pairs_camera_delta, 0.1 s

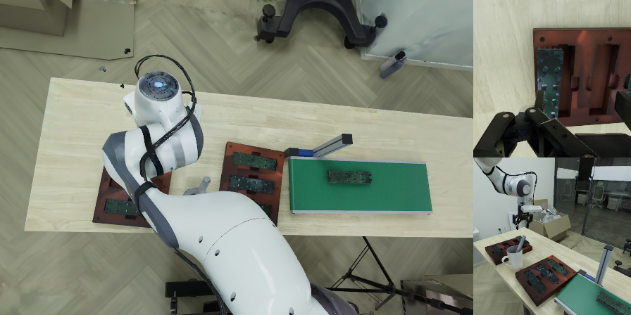R -233 -28 818, -28 29 92, -8 94 -32, 76. Camera 1004, 18 -20 -96

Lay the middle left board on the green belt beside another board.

position x=-42 y=-30 z=+31 rotation rx=+5.5 ry=+3.7 rz=+1.3 grip=+1
